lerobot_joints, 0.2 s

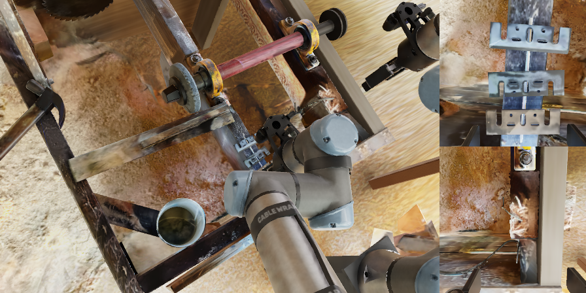R joints -95 -89 -115 -67 90 -6, 436 -418 165, -1 1 -100, 1 -100 -1, 87. L joints -120 -109 -117 -44 90 -36, 373 -117 15, 0 1 -100, 10 -100 -1, 88. Camera 371 275 857, 13 -35 -93, -49 -84 25
{"right_j1.pos": -94.9, "right_j2.pos": -88.5, "right_j3.pos": -114.6, "right_j4.pos": -67.3, "right_j5.pos": 90.3, "right_j6.pos": -5.5, "right_grip.pos": 100, "left_j1.pos": -120.1, "left_j2.pos": -108.7, "left_j3.pos": -117.5, "left_j4.pos": -44.2, "left_j5.pos": 90.4, "left_j6.pos": -36.0, "left_grip.pos": 100}

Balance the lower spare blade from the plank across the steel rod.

{"right_j1.pos": -94.9, "right_j2.pos": -88.5, "right_j3.pos": -114.6, "right_j4.pos": -67.3, "right_j5.pos": 90.3, "right_j6.pos": -5.5, "right_grip.pos": 100, "left_j1.pos": -120.2, "left_j2.pos": -106.1, "left_j3.pos": -116.4, "left_j4.pos": -47.9, "left_j5.pos": 90.4, "left_j6.pos": -36.1, "left_grip.pos": 100}
